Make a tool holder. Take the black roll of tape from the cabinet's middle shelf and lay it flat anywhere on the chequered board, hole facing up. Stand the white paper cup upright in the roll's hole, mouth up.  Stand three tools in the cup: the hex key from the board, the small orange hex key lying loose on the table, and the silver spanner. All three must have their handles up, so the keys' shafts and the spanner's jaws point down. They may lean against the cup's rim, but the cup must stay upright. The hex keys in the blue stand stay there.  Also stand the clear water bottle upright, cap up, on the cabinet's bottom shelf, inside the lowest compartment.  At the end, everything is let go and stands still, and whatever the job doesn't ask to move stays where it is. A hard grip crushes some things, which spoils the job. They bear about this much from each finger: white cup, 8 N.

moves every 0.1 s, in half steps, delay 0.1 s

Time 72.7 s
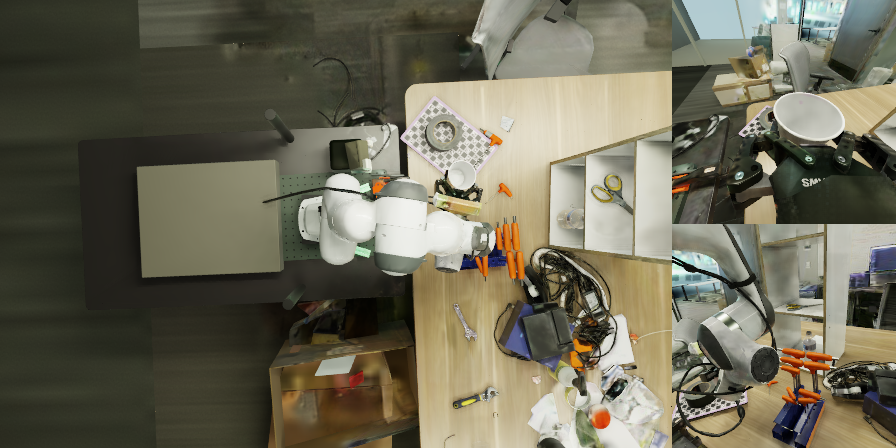C592 R586948296517542589598500481080e527811250

R489522574496492501500
R491526585497492502500
R495524569497494502500
R496530571497492502500
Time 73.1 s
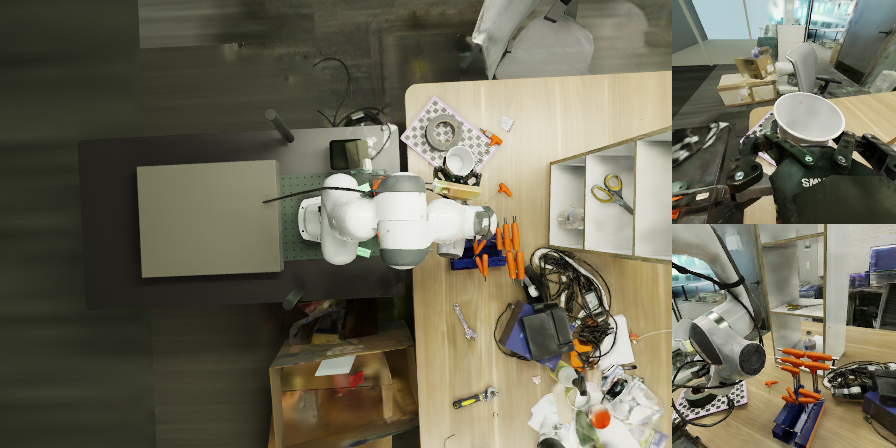C592 R584949309512542590599500486080e529812254

R499534574498490501500
R499538582498488501500
R498536567498492501500
R497546568496490501500
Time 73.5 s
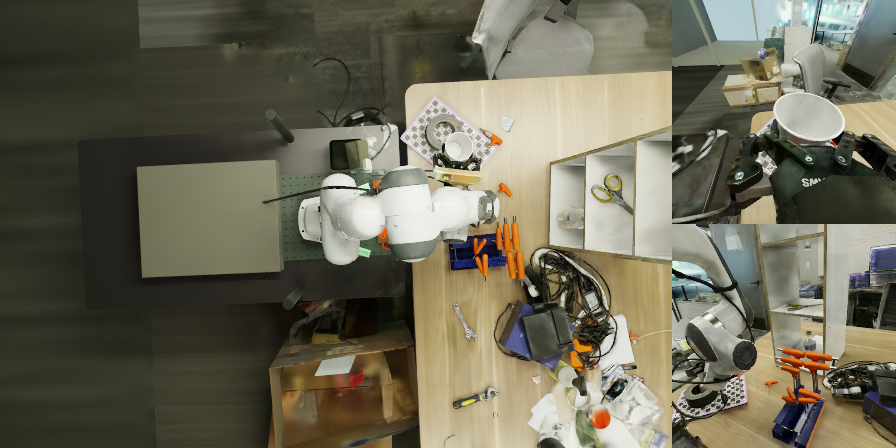C592 R584951319507541591600500492080e533814257

R496550567496488501500
R496554567497488500500
R495552562498488501500
R497544541497492502500
